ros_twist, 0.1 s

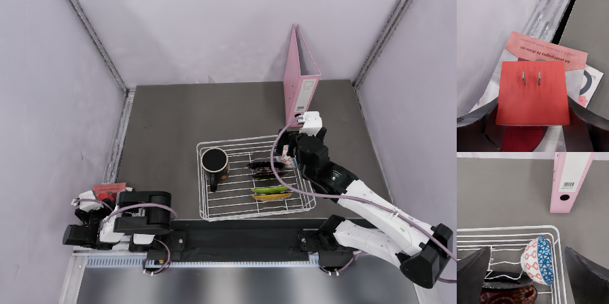R 288 -172 261, 96 7 -27, 6 -100 -4, 88. L 124 512 64, 87 37 -33, 39 -92 -1, 60. Camera -154 16 964, 48 3 -88, 0 -100 -3

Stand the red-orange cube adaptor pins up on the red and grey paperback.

right_twist: {linear: {x: 0.000, y: 0.000, z: 0.000}, angular: {x: 0.00, y: 0.00, z: 0.00}}
right_gripper: {position: 0.088}
left_twist: {linear: {x: 0.002, y: 0.005, z: 0.003}, angular: {x: -0.03, y: 0.01, z: 0.01}}
left_gripper: {position: 0.018}
